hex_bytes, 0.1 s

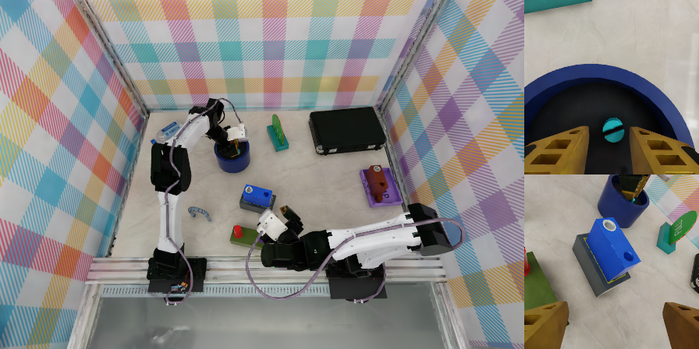R 28 782 288, -35 50 79, 68 -44 58, 69. L -118 873 626, 48 87 5, 11 0 -99, 29. Camera 967, -1 87 50, 100 1 0

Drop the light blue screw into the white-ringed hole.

8008008008008008004057FA7FA800800800800B32
